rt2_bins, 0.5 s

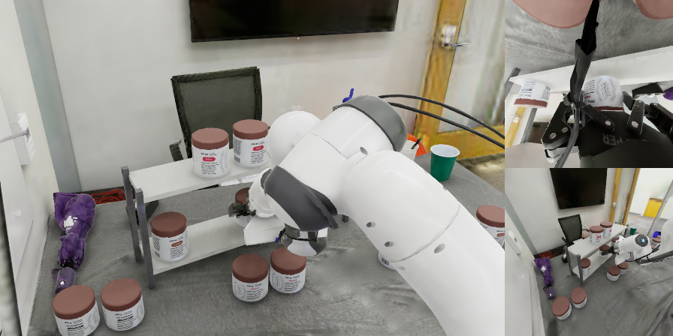R 742 124 129, 70 -7 -71, 9 100 0, 86. Camera -259 433 843, 84 -26 -48, -29 -96 0

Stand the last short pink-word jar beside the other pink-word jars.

0 117 128 128 128 128 128 121
